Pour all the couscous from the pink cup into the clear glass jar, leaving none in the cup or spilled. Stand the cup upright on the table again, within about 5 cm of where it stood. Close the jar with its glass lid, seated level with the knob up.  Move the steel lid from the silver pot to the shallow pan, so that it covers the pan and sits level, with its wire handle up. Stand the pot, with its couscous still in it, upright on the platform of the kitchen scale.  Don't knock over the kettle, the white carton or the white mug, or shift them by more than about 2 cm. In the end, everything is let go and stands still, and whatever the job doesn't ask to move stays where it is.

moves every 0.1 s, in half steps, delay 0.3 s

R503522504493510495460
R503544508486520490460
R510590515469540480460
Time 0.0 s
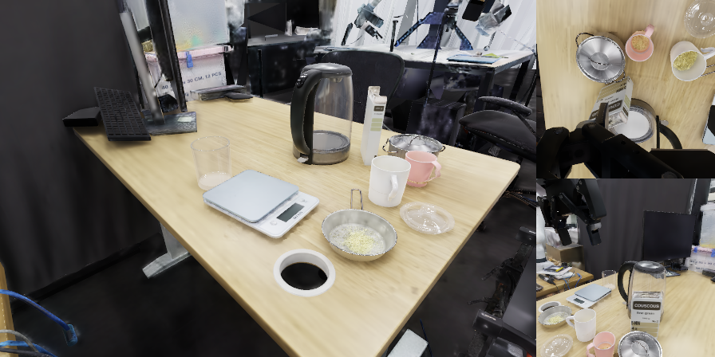C529 R582504384490597522435511425089e656431270

R513626522452558473460
R515656532437572469464
R508674541425582470473
R504684554420586477483
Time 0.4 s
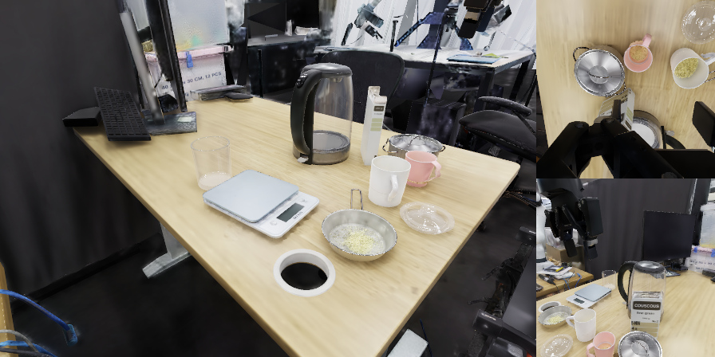C529 R583512383496599516428508432063e651429276

R503690562417586484492
R501668564424578491500
R501644563433568497500
R493602549449550499500
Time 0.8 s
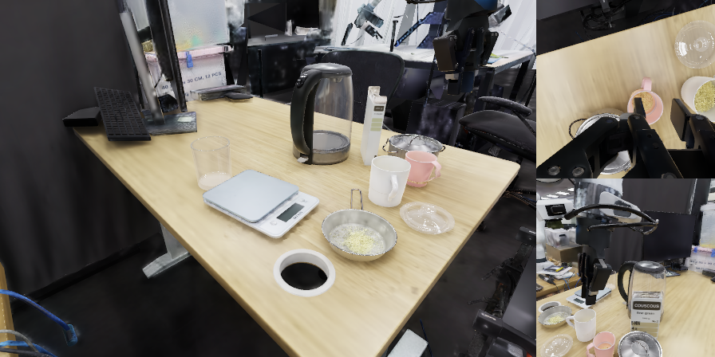C529 R586536386507598481407499463031e632423300

R489566536464536501500
R485532522476524501500
R483512510484518502500
R487496506490512503500
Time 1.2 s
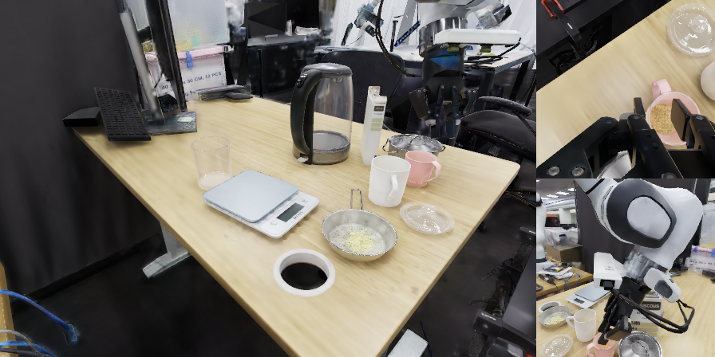C529 R588559392497587450400494496032e616430330

R490490501494508503500
R492488501494506503500
R494488501496506501500
R494488499496506501500
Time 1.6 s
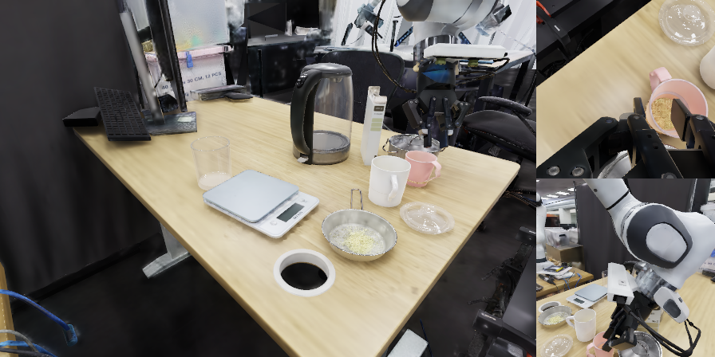C529 R587564394493583445400494503032e613434338

R494490499496506501500
R496492501
R498494500
hold
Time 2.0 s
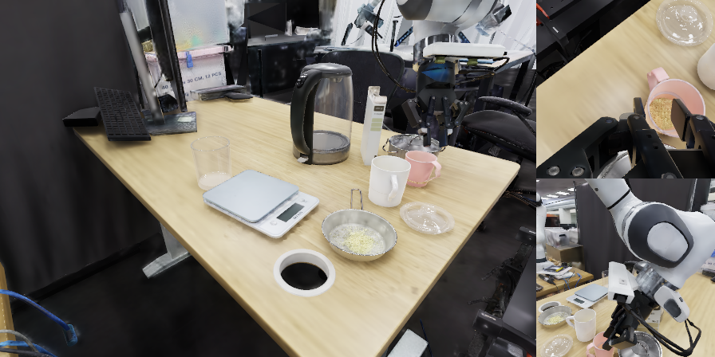C529 R587563394492583444400494504032e613434339

hold
hold
hold
R501524492
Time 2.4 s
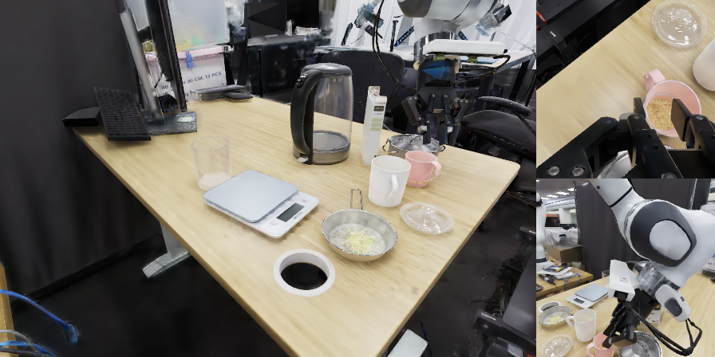C529 R587562394491582443400493506032e613435339

R502546484
R501560480
R499568478
R497558482
R496546486505496503500
R495528493507496503500
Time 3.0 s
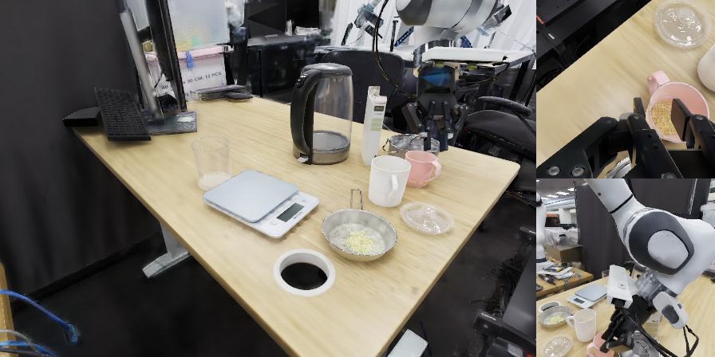C529 R587565393491581442400494507032e612436340

R495516497507496503500
R496510499507496503500
R496508499507496503500
R498508498507496503500
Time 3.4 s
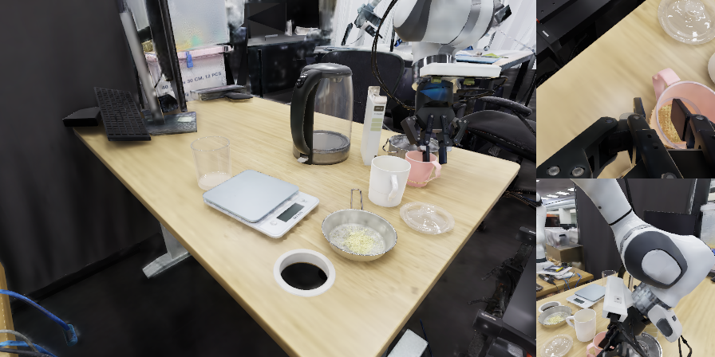C529 R587572391491580441400495508032e611438343

R498508498507496503500
R498506498507496503468
R497502496505496503468
R499498496502498502470
R499494496502500502480
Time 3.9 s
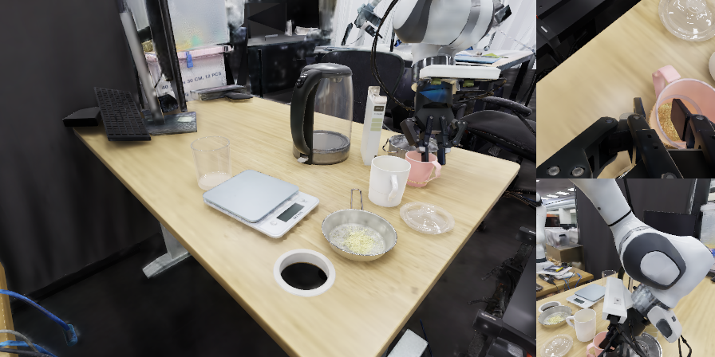C529 R587573391491581442400494507031e611438343

R500494498500500500489
R502494498500500500491
R500496500500500500491
R500498500500500500491
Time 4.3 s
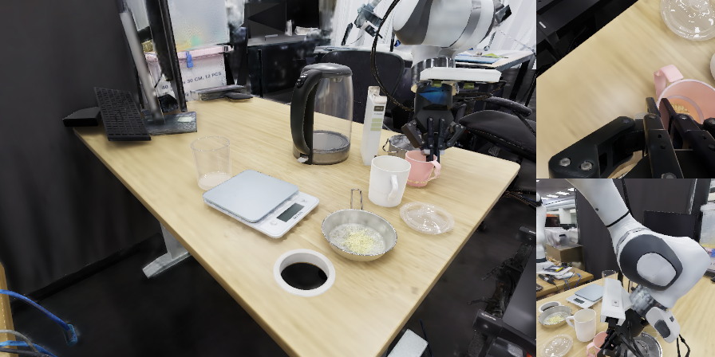C529 R586574391491582443400493506009e611437342

hold
hold
hold
hold
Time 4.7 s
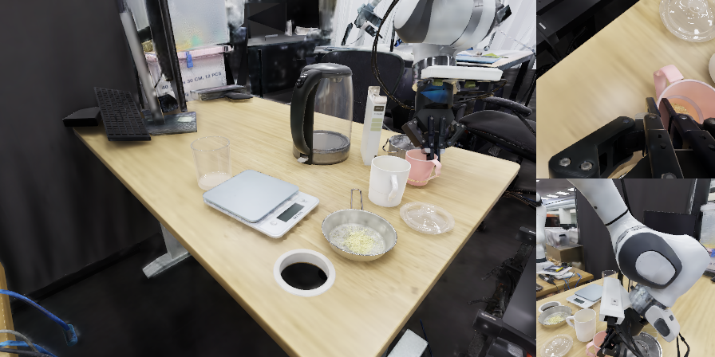C529 R586573391491582443400493506009e611437341

R502488500
R502474500
R503454495
R508436487
R518412459
R529394435
R534380398497502494491
R532370368499504494491
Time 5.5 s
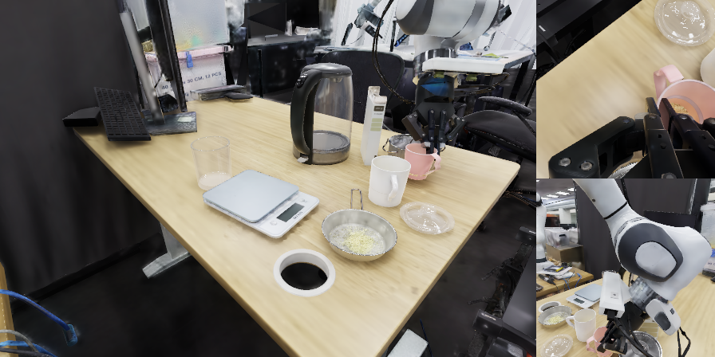C529 R585568391489582444401491506009e613434338

R504378360499504494491
R478388360501504494491
R432408389507502491491
R395424416512502488491
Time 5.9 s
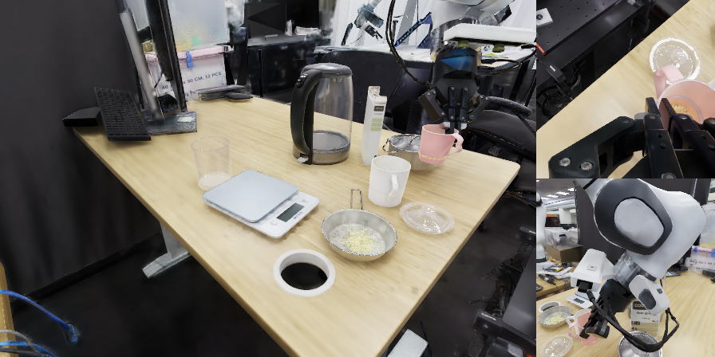C529 R587553379488581443401490507009e620427325

R357442458520504487491
R331456492528506486491
R320472530535508487491
R314478553536508487491
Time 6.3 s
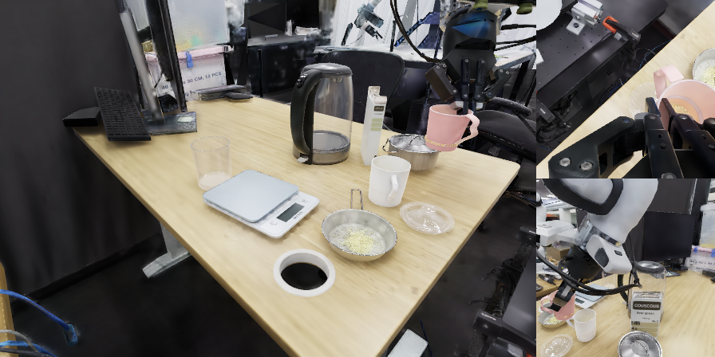C529 R576539363489583446401491507009e628422307

R313486575536508487491
R315496591536506485491
R319506607538506480491
R319512617538506480491
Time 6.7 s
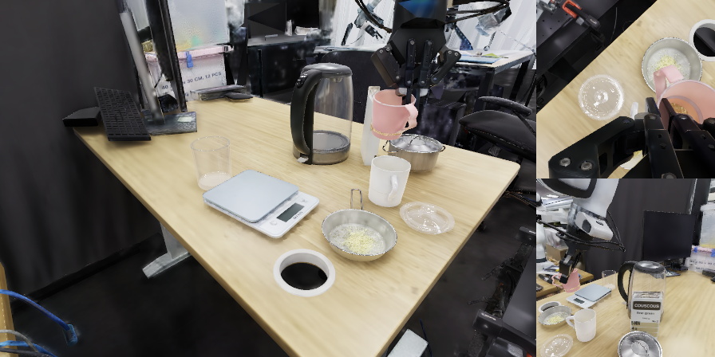C529 R550533363492592462400494508009e624422304

R318516623540506480491
R316518629542506480491
R319522635544506480491
R320524639546506481491
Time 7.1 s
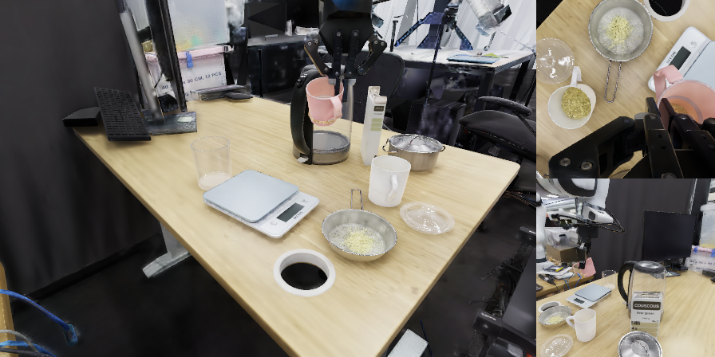C529 R525531374496598481400498509009e612425312

R332530637546506481491
R346534635546508479491
R369540628545508477491
R386542623545508477491
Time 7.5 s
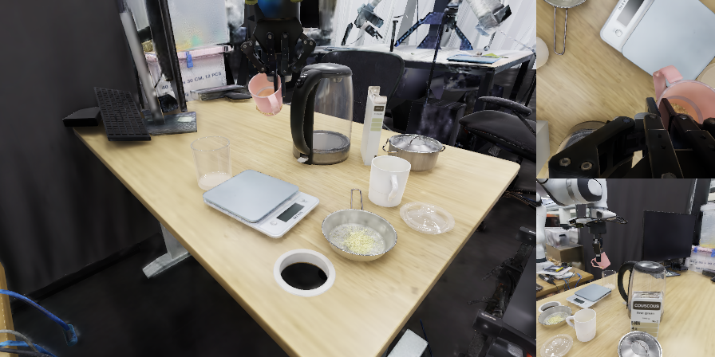C529 R500532389503600504401502510009e595434323

R415544601542508480491
R441544581536508483491
R466538559528508486491
R484530545522508487491
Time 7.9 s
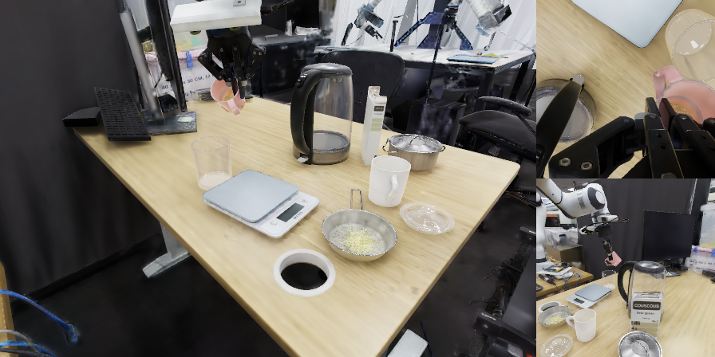C529 R481536404509597524401506512009e578448329

R497518533515506490491
R504510526511506490491
R507504523509506491491
R509504521507506491491
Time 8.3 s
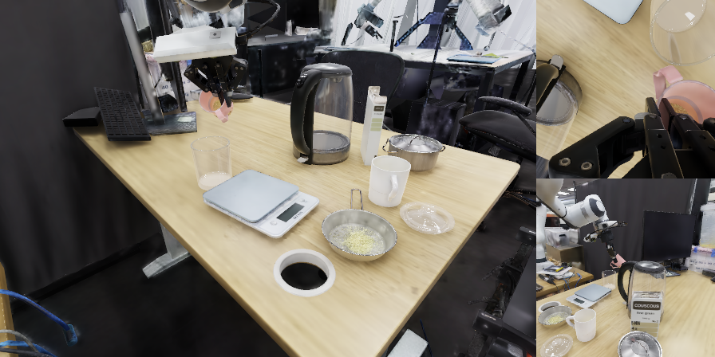C529 R475541410513593535401508514009e570458330

R509506519507504493491
R508508517507504493491
R506510515505504493491
R503508510503502495491
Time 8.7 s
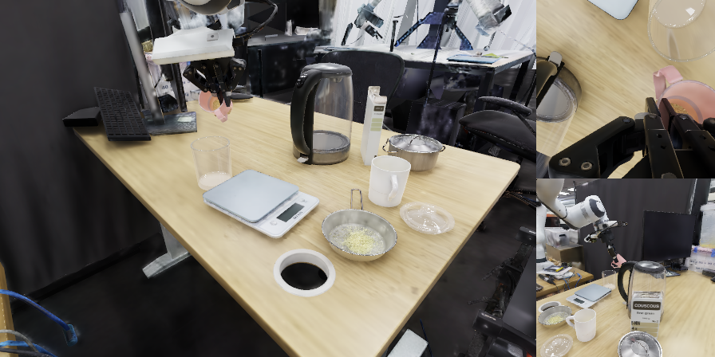C529 R474541411514592536402509515009e569459330

R499504506
hold
hold
R502496498
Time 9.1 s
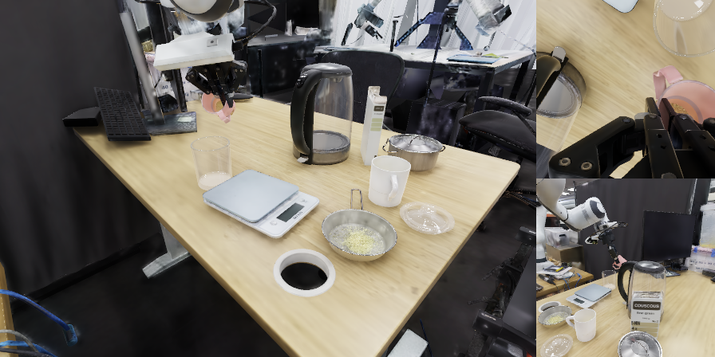C529 R475542413517591538402512517009e568461330

R502498498
R504498497
R504500497
R504500497
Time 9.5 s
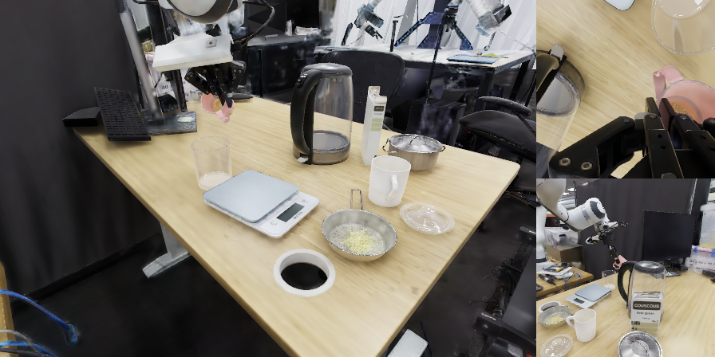C529 R475542413517590539402512517009e567462330

R504500497
R504500497
R503500495506500497491
R503502493512500496491
R502506488525500492491
R503512479535500489491
R500514474544500486491
R498516472551498487491
R497518476553498486491
R495520480555498486491
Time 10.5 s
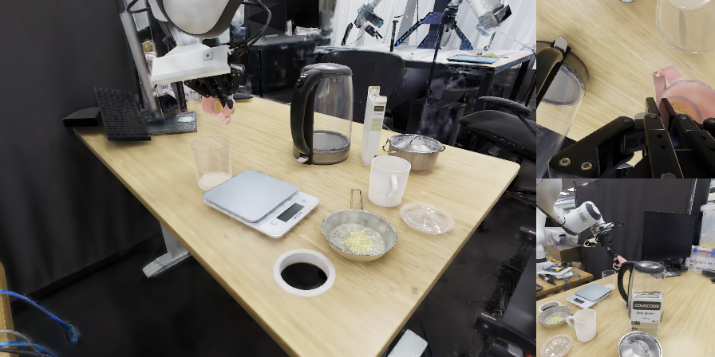C529 R475543413521586547403514519009e566462328

R494520485552498484491
R494516487554500484491
R492510487554500482491
R490506485556500482491
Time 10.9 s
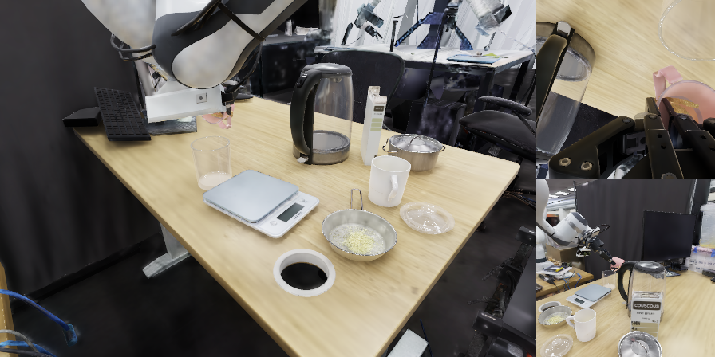C529 R475544408528566570404517523009e561463317

R486504486554498482491
R482504486554498484491
R480506491547498487491
R481508493541498488491
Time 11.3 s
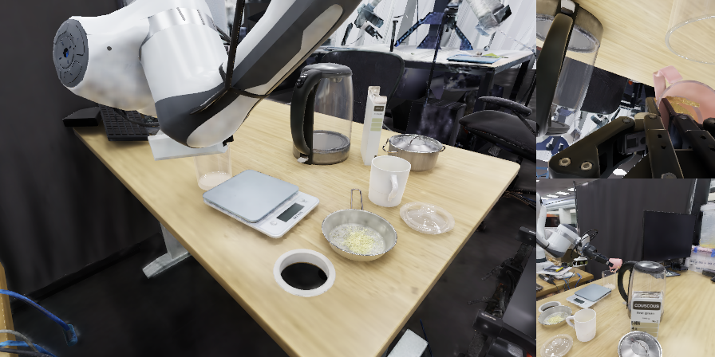C529 R476545405534542584406519528009e556470309

R481508497533498491491
R484508498527498492491
R484508500519498493491
R486508500514498496491
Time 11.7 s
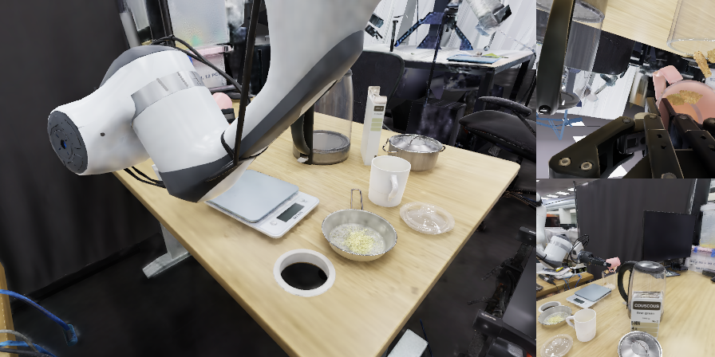C529 R475545402535519592407519532009e552479304

R488508502508500497491
R490508501
R490508501
R490512501
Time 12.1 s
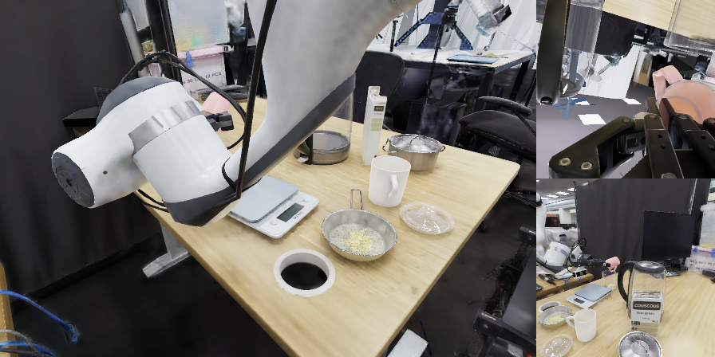C529 R474545402536509593408518534009e550485302

R494512501
R496510503
R498506502
hold
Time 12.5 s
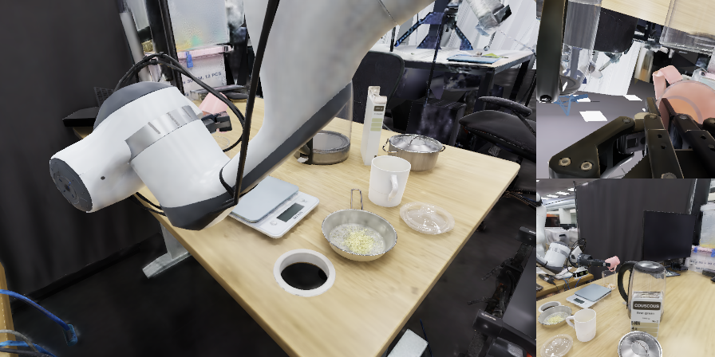C529 R473545402536507593408518534009e550487302

hold
hold
hold
hold
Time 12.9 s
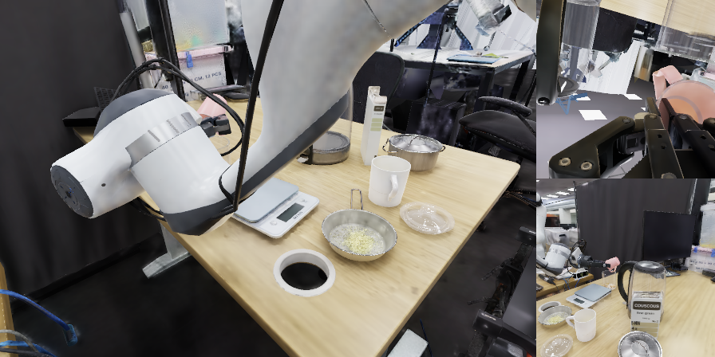C529 R473546402536507593408518534009e550489302

hold
hold
hold
hold
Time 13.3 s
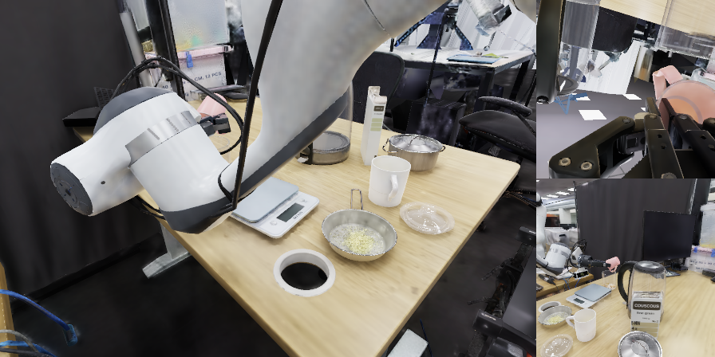C529 R473546402536507593408519534009e550488303

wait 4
R502486500
R502474500
R501454510488500504491
R499438520479498507491
R498418557454498515491
R497408589429498524491
R513400607406498532491
R526392611394498537491
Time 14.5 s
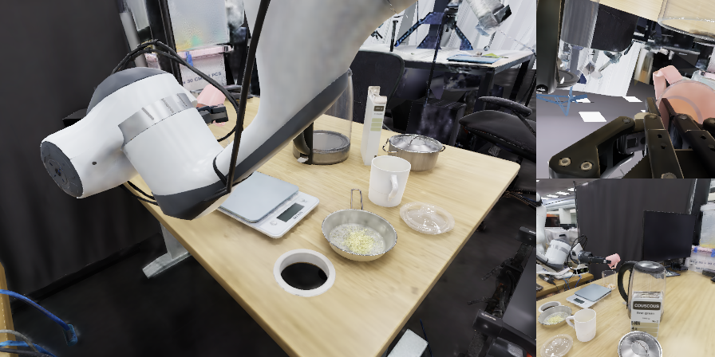C529 R472540403536510593408519534009e551484304

R550392580391496542491
R563400548391494544491
R589416503395492541491
R607430473396492539491
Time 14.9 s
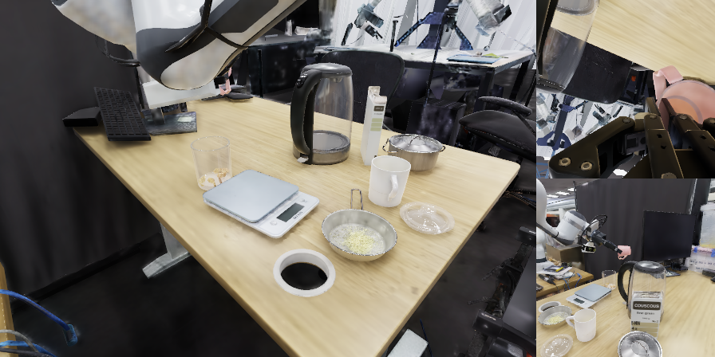C529 R475524419534553578406520528009e560467317

R635450442404494534491
R653464424408494531491
R665482412417496528491
R672494405423496525491
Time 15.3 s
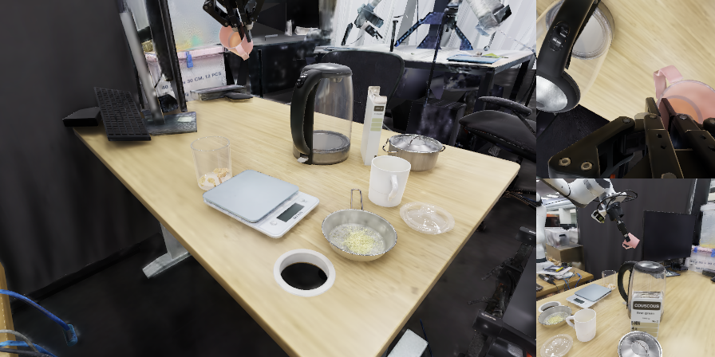C529 R490509424518591538402512517009e577451330

R676512402430498522491
R678522404434498522491
R677538408440500519491
R677550412444500518491
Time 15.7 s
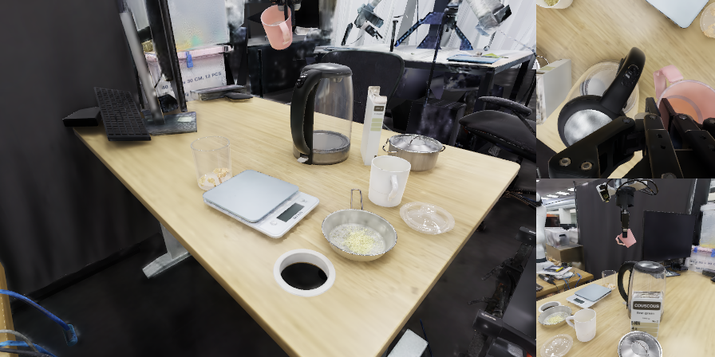C529 R513503415505600497401505510009e594438332

R673566421448502518491
R669576427452504517491
R661592439458504516491
R652602446462506516491
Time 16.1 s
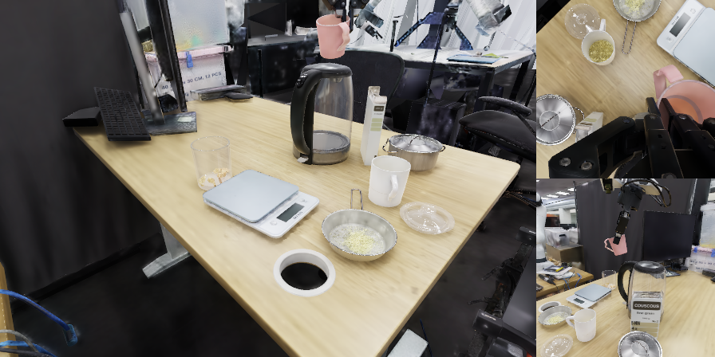C529 R539508403498594467400500505009e608431328

R637620456473506512491
R624630464485506508491
R604648475495506507491
R591660487501506504491
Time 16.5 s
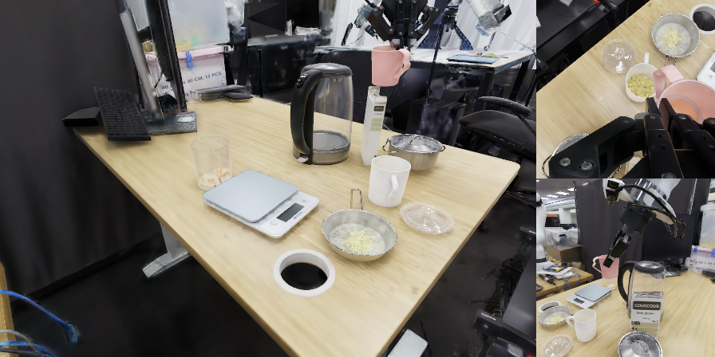C529 R564521395495585447400496504009e615428327

R570658496502506502491
R555654504504506499491
R536632513504506499491
R525612517504506499492
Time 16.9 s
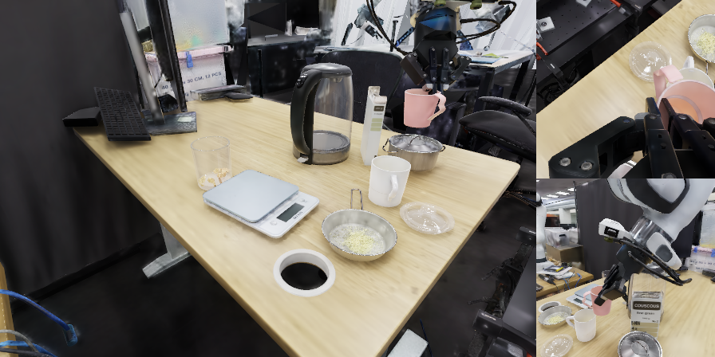C529 R580541389492581441400493504009e617429329

R513590518504508499492
R507578519504508499492
R503562520504510499492
R501554520504510501491
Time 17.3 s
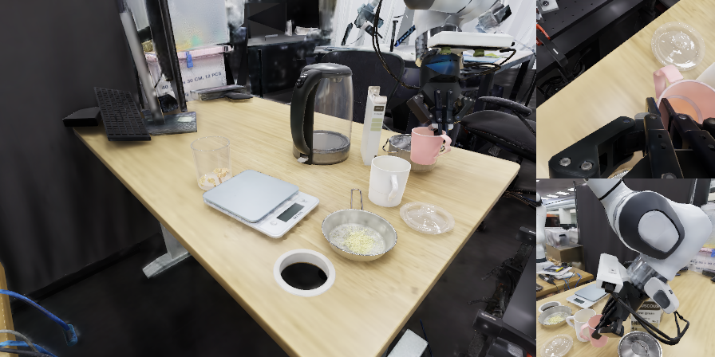C529 R586560388493580441400493502009e615432335

R501546518504510501492
R501540518504510501492
R501536518506510501492
R501534518506510499492
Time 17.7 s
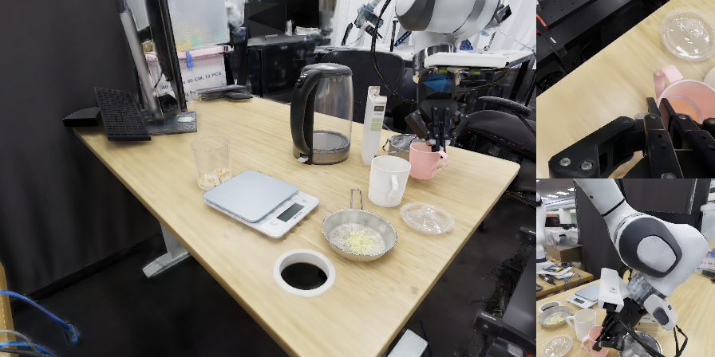C529 R587568388494580441400493502009e613435339

R501528518504510499492
R500522516504510499492
R498518516504510501492
R499516518504510501492
